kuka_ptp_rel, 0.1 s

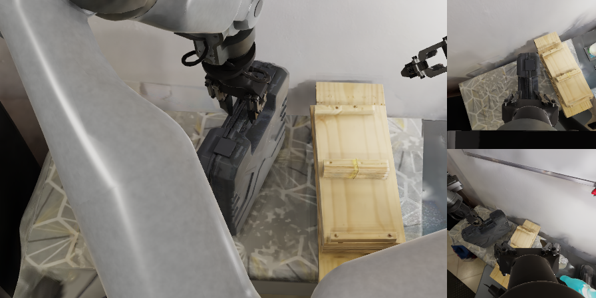R joints 17 14 -36 138 155 -34 79, 412 -206 359, 53 10 -84, 15 -99 -2, 89. L joints -60 -85 121 -86 -135 39 1, 518 40 216, 12 -12 -99, -69 -72 0, 39. Camera -49 230 994, 54 -15 -83, -31 -95 -4

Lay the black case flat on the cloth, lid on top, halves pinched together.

L: PTP_REL {A1 -0.04, A2 0.11, A3 -0.04, A4 -0.11, A5 0.06, A6 -0.01, A7 0.02}
L: GRIP(0.0)
